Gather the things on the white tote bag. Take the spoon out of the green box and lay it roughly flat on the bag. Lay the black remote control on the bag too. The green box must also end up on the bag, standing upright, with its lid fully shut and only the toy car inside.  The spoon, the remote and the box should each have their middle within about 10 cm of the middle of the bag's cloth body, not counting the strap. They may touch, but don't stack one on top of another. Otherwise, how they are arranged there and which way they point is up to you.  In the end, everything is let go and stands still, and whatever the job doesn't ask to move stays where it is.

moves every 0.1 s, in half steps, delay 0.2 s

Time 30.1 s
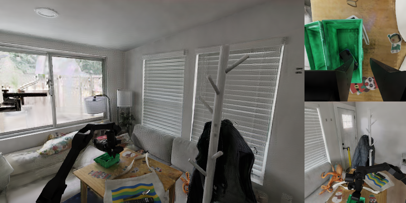C509 R431651508506600507585499448031

R500510502
R500510500
R500510500
R500508500
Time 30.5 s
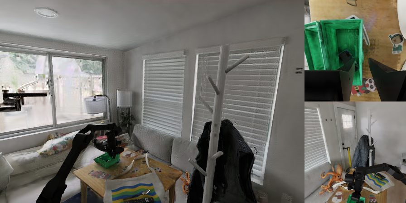C509 R431652508505600508585500448026

R499508502498498500494
R500510500498500500494
R500510500
R500510500
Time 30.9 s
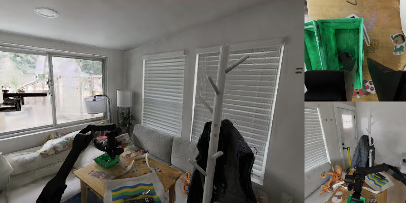C509 R431654509505600507585500448019

R500510502
R500510502
R500508500500500500479
R500504498500500500479
